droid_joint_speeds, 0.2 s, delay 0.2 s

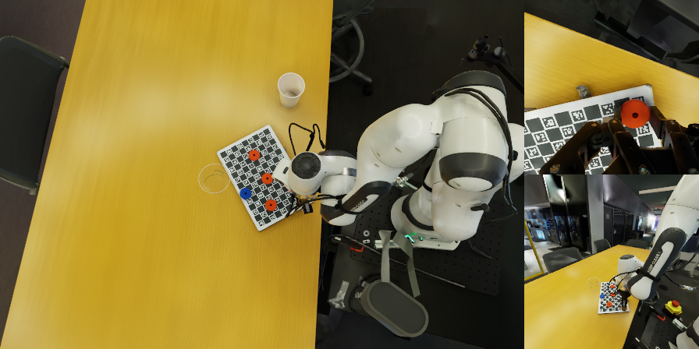R joints 7 2 0 -162 -9 162 -15, 348 45 36, -5 -5 -100, -50 86 -2, 36. Camera 370 421 1404, 8 -29 -95, -96 -29 0

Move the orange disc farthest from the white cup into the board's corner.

[0.02, 0.00, -0.02, 0.00, 0.00, 0.00, 0.00, 1.00]
